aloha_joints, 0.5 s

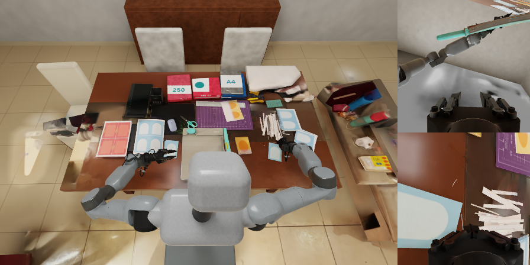R joints 10 18 -85 60 7 18 -12, 574 -574 43, 61 11 -79, 79 6 61, 0. L joints 41 -31 21 -78 97 19 -84, 373 153 274, 4 -96 29, 96 -5 -28, 40. Camera -114 13 1398, 49 0 -87, 0 -100 0
[0.718, -0.547, 0.365, -1.368, 1.686, 0.339, -1.468, 0.44, 0.173, 0.322, -1.477, 1.049, 0.127, 0.314, -0.216, 0.00]

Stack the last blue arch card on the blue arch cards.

[0.718, -0.547, 0.365, -1.368, 1.686, 0.339, -1.468, 0.44, 0.170, 0.360, -1.478, 0.947, 0.151, 0.386, -0.267, 0.00]
